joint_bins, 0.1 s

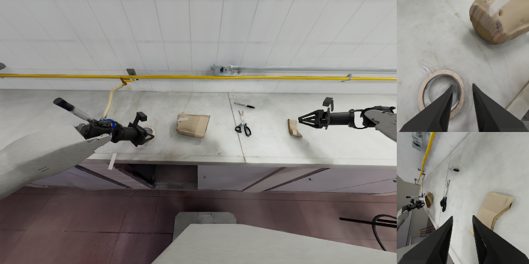R joints -1 -90 15 93 -115 -48 27, 555 -470 81, 44 72 -54, 15 -65 -75, 39. L joints 63 90 -79 -124 75 36 6, 488 309 36, 49 -42 -76, -65 -76 0, 38. Torso joints -380. Base. Head 0 52. Camera 159 60 497, 60 0 -80, 0 -100 0

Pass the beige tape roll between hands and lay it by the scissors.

128 128 128 128 128 128 128 113 127 128 127 128 127 127 128 108 128 128 128 128 128 128
